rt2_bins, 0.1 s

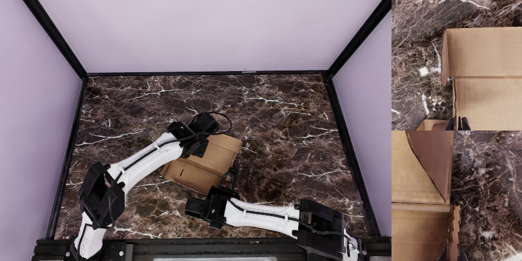R 209 -47 34, 59 -23 -77, -39 -92 -3, 8. L 358 71 94, 33 -4 -94, -37 -92 -9, 2. Camera 40 58 908, 42 0 -91, -1 -100 -1

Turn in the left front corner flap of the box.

0 128 128 128 128 128 128 245 128 128 128 128 128 128 255
